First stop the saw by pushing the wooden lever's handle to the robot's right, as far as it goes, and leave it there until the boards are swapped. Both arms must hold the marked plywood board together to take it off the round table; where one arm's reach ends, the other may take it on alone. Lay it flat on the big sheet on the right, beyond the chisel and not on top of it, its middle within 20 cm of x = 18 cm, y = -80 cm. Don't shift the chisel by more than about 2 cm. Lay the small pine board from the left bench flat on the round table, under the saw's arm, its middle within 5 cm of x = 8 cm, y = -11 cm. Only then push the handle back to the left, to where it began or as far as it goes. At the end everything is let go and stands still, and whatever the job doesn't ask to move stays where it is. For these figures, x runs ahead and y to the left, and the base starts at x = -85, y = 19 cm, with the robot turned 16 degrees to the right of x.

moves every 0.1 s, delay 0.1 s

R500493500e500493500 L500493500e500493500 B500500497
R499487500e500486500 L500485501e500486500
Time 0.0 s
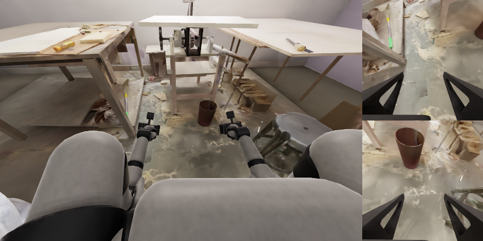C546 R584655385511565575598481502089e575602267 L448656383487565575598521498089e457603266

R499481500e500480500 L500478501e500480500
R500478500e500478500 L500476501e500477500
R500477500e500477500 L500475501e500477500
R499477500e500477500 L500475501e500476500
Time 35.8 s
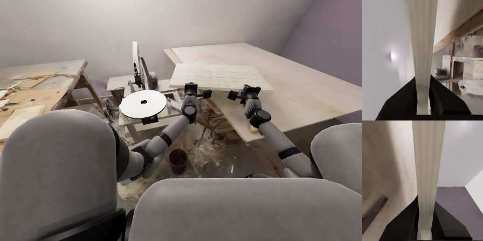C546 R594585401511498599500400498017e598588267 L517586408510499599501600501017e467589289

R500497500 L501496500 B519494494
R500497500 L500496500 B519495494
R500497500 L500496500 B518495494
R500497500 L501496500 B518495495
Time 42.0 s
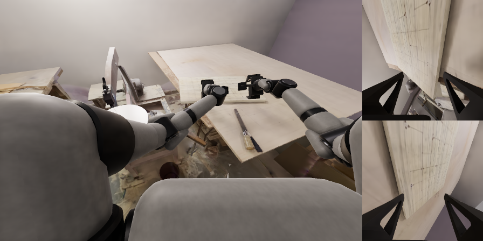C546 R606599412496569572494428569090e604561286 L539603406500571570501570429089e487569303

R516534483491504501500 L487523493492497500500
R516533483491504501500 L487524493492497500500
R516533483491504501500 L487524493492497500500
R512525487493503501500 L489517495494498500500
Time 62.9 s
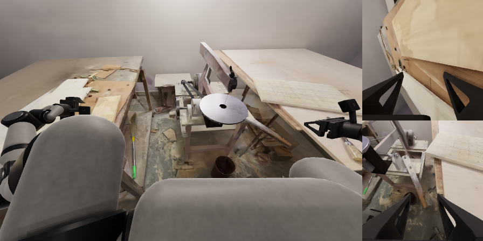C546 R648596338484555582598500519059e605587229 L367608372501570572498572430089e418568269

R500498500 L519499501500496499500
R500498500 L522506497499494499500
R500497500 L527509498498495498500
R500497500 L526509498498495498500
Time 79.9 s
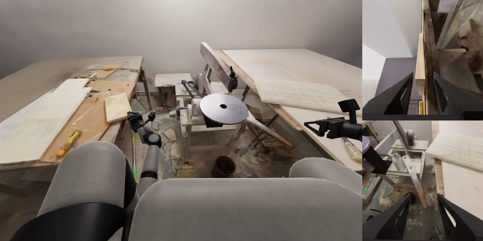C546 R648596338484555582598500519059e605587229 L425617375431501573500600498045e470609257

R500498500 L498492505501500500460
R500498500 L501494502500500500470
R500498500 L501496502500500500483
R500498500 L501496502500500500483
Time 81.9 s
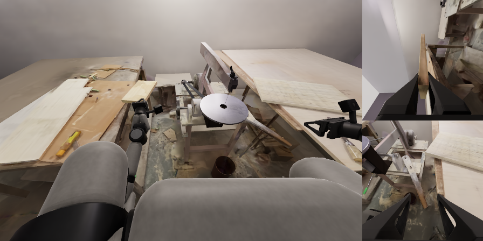C546 R648596338484555582598500519059e605587229 L449598387490504599501600497018e451605252

R500497500 L544465503503524501490
R500497500 L547468497503524501490
R500498500 L549471492503523501490
R500498500 L552476484503523501490
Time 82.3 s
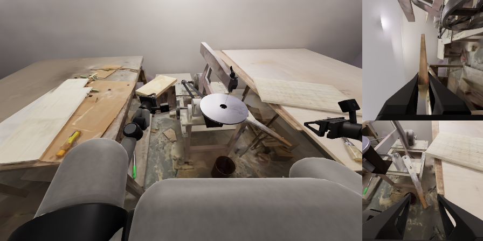C546 R648596338484555582598500519059e605587229 L467590387524503597500600497018e444601253

R500497500 L554480478502523500490
R500497500 L553485472501522500490
R500498500 L550487469502520500490
R500498500 L548489466502519500490
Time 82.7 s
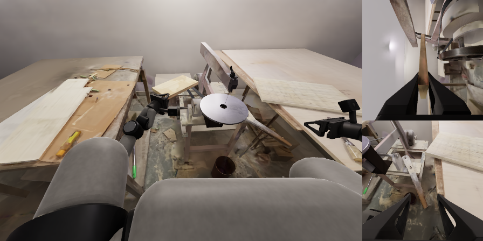C546 R648596338484555582598500519059e605587229 L488586378552503585499600497018e440599253

R500498500 L548492462501518499490
R500498500 L547494461501517499490
R500498500 L546495461501517499490
R500498500 L546495461501517499490
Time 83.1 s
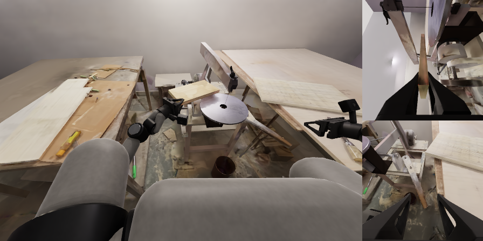C546 R648596338484555582598500519059e605587229 L507586364571502570499600498018e438598252

R500497500 L545495461501516500490
R500497500 L540495465501515500490
R500498500 L535493469502513499490
R500498500 L524492479502509499490
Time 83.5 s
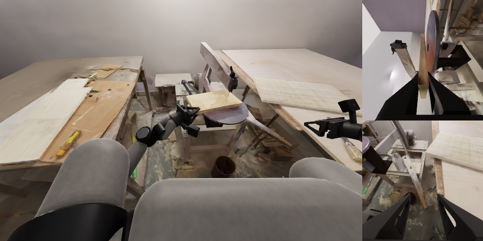C546 R648596338484555582598500519059e605587229 L524587350585503553498600497018e438598251

R500498500 L518490485502507499490
R500498500 L509488493502504499490
R500498500 L504489497
R500497500 L502492498
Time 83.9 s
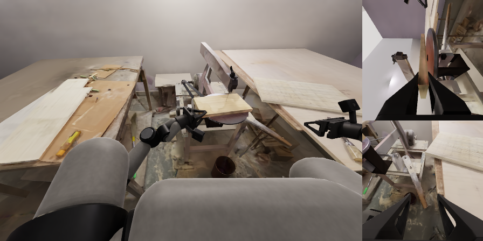C546 R648596338484555582598500519059e605587229 L530587345588503547498600498018e439598252

R500497500 L502492498
R500498500 L502492498
R500498500 L502492498
R500498500 L502493498
R500497500 L501494498
R500497500 L500495499
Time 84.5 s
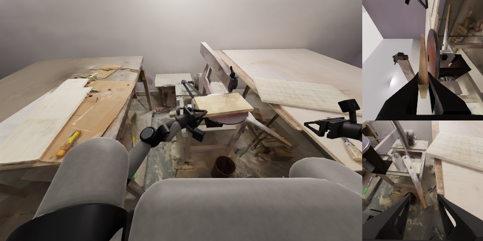C546 R648596338484555582598500519059e605587229 L530586345589502546498600498018e439598252

R500498500 L500496500
R500498500 L500497500
R500498500 L500497500
R500498500 L500497500
R500497500 L500497500
R500497500 L500497500
R500498500 L500498500
R500498500 L500498500
R500498500 L500498500
R500498500 L500498500
R500497500 L500498500
R500497500 L500498500
R500498500 L500498500
R500498500 L500498500
R500498500 L500498500
R500498500 L500498500
R501504500499499499500 L499505501
R501511500498499499500 L498511502
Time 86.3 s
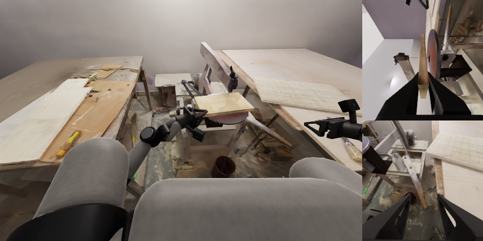C546 R648596338484555582598500519059e605587229 L530586344589501546499600499018e439598252

R502523499496499499500 L498516502
R503530498495499499500 L499516501
R503533499495498498500 L500508499499500499514
R504533499495498497500 L500503499499500499513
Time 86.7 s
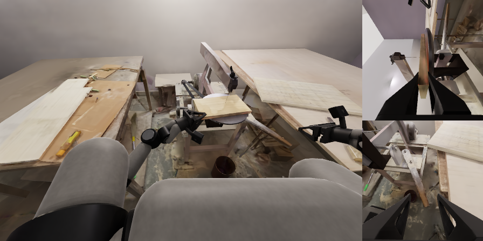C546 R647606338482559579598501522059e605588229 L530590345589501546499600500018e440599252

R504533499495498498500 L500502500499500500527
R505532499495498498500 L499504500499499501517
R504531500496498497500 L491505496498499502509
R504528501496499497500 L483504492
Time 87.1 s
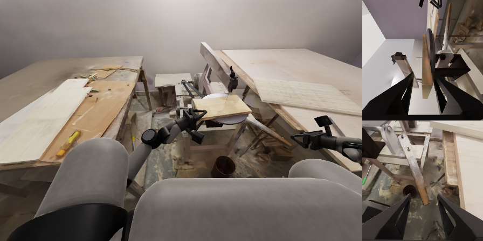C546 R648622338480564574597501525059e606588229 L530590345589499546501600501043e439599251

R503524502497499498500 L471502489499500502500
R504519505498499498500 L466502487
R503516507 L459498489499503501500
R502513508 L456495490498504501500
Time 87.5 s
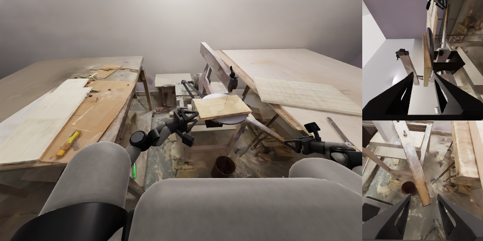C546 R648634338480568571596502526059e606588231 L518589341589499545500600501044e432595247

R501510508 L462496495499503502500
R501509508 L474499495499503501500
R502504505 L487502497
R503499502 L492504501
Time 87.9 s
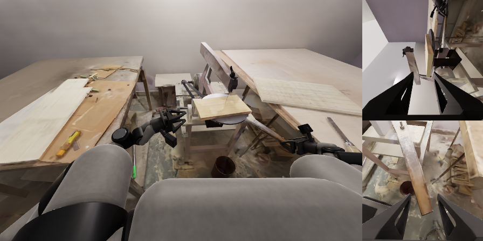C546 R648639341480568570596501527059e607588234 L506585338591499541501600501044e424588245

R502497501 L497502500
R502497501 L498502500
R502497501 L498502500
R502497501 L498501500
R501497501 L498501500
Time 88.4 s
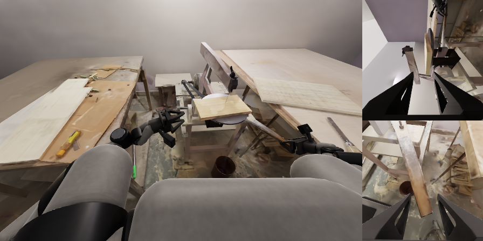C546 R648639341480568570596500527059e607588234 L505586338591499541500600501044e424587245

R501497500 L498500501
R500498500
hold
R500498500 L500498500
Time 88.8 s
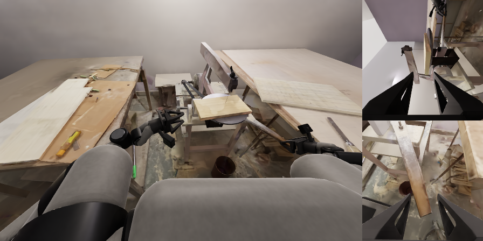C546 R648639341481568571596500526059e606588234 L505587339591500541500600500044e423587245

R500498500 L500498500
R500498500 L500498500
R500498500 L500498500
R500498500 L500498500
R500498500 L500498500
R500498500 L500498500
R500497500 L500498500
R500498500 L500498500
R500498500 L500498500
R500497500 L500498500
R500497500 L500498500
R500497500 L500498500
R500497500 L500498500
R500498500 L500498500
R493498497 L500498500
R488497494 L500498500
R478499490 L500497500
R473502486 L500497500
R470502485 L500497500
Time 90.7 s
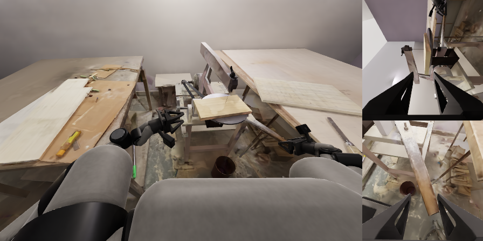C546 R643638339482568571596498527059e604590230 L505587339591500541500600500044e423587245

R468502485 L500497500
R472502488 L500497500
R477502491 L500497500
R483501493 L500497500
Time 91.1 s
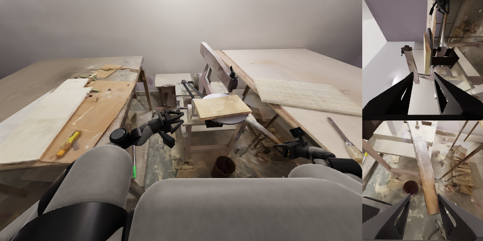C546 R634638335483568571596497526060e600592223 L505587339591500541500600500044e423587245

R483501494 L500497500
R484501495 L500497500
R483501495 L500497500
R488500496e491504497 L500498500
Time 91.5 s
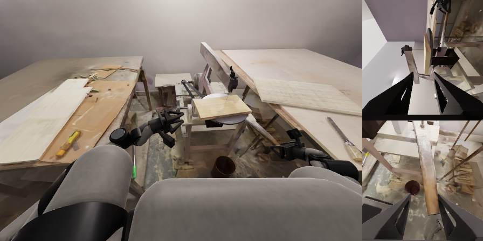C546 R630638333483568571597497526060e598593221 L505587339591500541500600500044e423587245

R492500497e493503499 L500498500
R495500498 L500498500
R495500499 L500498500
R495500499 L500498500
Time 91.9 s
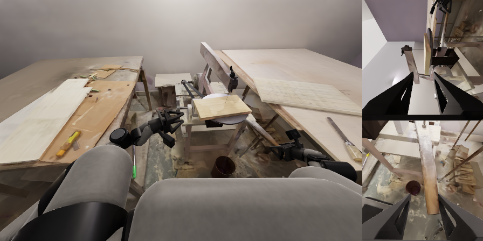C546 R629638333483568572597497525060e596595220 L505587339591500541500600500044e423587245

R495500499 L500498500
R495500499 L500498500
R495499499 L500498500
R496499499 L500498500
R496499499 L500498500
R496500499 L500498500
R496500499 L500497500
R496500499 L500498500
R496499499 L500498500
R496499499 L500498500
R496499499 L500498500
R496500499 L500498500
R496499499 L500497500
R496499499 L500498500
R496500499 L500498500
R496499499 L500498500
R496500499 L500498500
R496500499 L500498500
R496499499 L500498500
R496500499 L500498500
R503496497 L500498500
R510492495 L500498500
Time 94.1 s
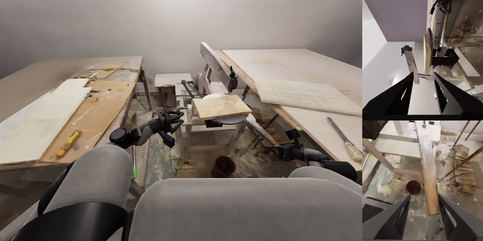C546 R629638333483568571597498525060e596594220 L505587338591500541500600500044e423587245

R516481490499498500500 L500497500
R521471486498497499500 L500497500
R521462483497496498500 L500498500
R516458481497495498500e506489495 L500498500
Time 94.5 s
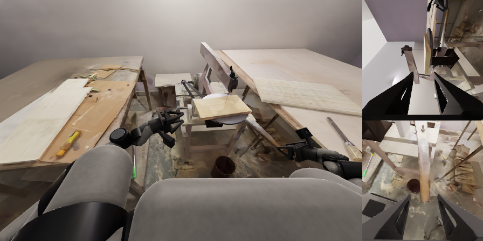C546 R634630328479569569596500529060e598592219 L505587338591500541500600500044e423587245

R511467485497496498500e502493497 L500498500
R508477491498497498500 L500497500
R504489496 L500497500
R505493499 L500497500
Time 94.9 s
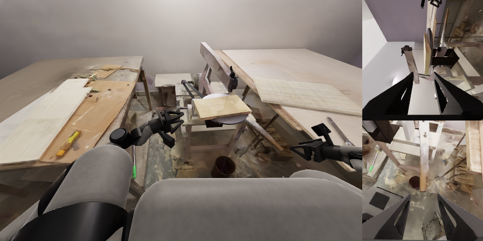C546 R637620323475572565594501535060e599590217 L505587338591500541500600500044e423587245

R503497500 L500497500
R503497500 L500497500
R503497500 L500497500
R503497501 L500498500
R502497501 L500497500
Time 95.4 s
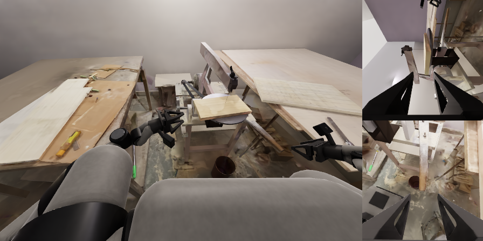C546 R638619322476572565594500535060e600589217 L505587339591500541500600500044e423587245

R502497500 L500498500
R501497500 L500498500
R501497500 L501498500
R501497500 L500498500
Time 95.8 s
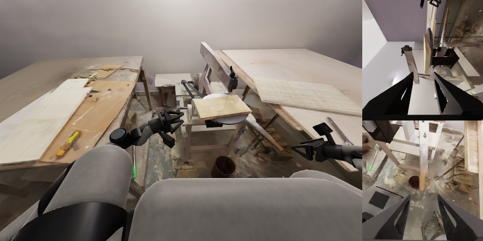C546 R638619322476572565594500535060e600589217 L505587339591500541500600500044e423587245

R501498500 L500497500
R501497500 L500498500
R500497500 L500497500
R500497500 L500498500
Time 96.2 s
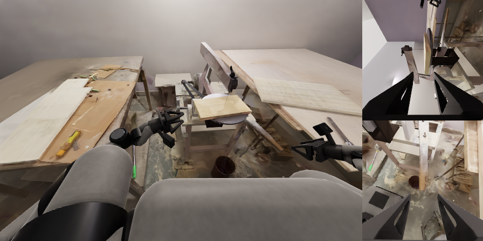C546 R638619322476572565594500535060e600589217 L505587339591500541500600500044e423587245

R500497500 L500498500
R500498500 L500498500
R500498500 L500498500
R500498500 L500498500
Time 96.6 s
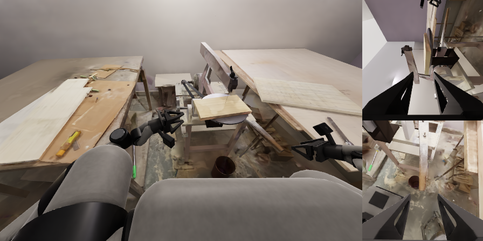C546 R638619322476572565594500535060e600589217 L505587339591500541500600500044e423587245

R500498500 L500498500
R500498500 L500498500
R500498500 L500498500
R500498500 L500498500
R500498500 L500498500
R500498500 L500498500
R500498500 L500497500
R500498500 L500497500
R500498500 L500498500
R500498500 L500497500
R500498500 L500498500
R500497500 L500498500
R500497500 L500498500
R500498500 L500497500
R500498500 L500498500
R500498500 L500498500
done
